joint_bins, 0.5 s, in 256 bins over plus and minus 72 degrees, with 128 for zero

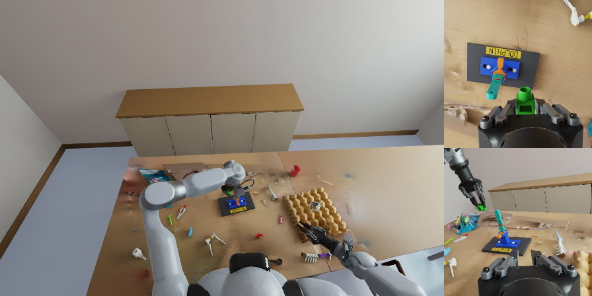R joints -18 -23 -63 116 83 28 -35, 346 -338 214, 74 59 -32, 57 -80 -17, 23. L joints -50 -74 86 -85 -6 -1 71, 547 21 219, 23 9 -97, -39 92 0, 30. Camera -54 53 1290, 66 -1 -75, -4 -100 -2

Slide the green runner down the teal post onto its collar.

128 128 128 128 128 128 128 67 128 119 126 138 128 114 128 0
